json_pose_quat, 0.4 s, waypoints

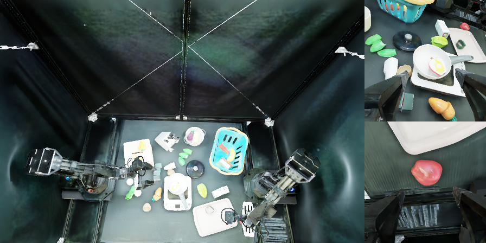R -176 -350 70, -1 -14 -99, 100 -9 0, 68. L 19 130 157, 6 -93 -37, -94 -17 29, 68. Camera -204 12 1250, 45 -1 -89, 2 -100 2
{"right": {"position": [-0.176, -0.350, 0.070], "rotation": [0.048, 0.735, 0.674, -0.052], "gripper": 0.068}, "left": {"position": [0.019, 0.130, 0.157], "rotation": [0.446, 0.684, -0.464, 0.343], "gripper": 0.068}}

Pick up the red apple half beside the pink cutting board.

{"right": {"position": [-0.177, -0.354, 0.017], "rotation": [0.048, 0.735, 0.674, -0.053]}, "left": {"position": [0.019, 0.130, 0.158]}}
